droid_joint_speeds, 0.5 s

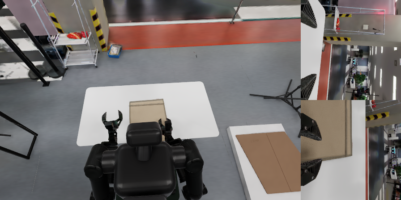R joints 29 -8 12 -124 -7 24 -14, 415 -168 53, 90 3 -43, 3 -100 0, 43. L joints 27 3 -1 -121 5 0 8, 465 252 175, 99 11 -3, 11 -99 5, 93. Camera -161 -17 1284, 53 -3 -84, -5 -100 0

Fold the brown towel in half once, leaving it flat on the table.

[-0.12, -0.16, 0.08, 0.04, -0.23, 0.14, -0.19, 0.55, 0.00, 0.00, 0.00, 0.00, 0.00, 0.00, 0.00, 0.00]
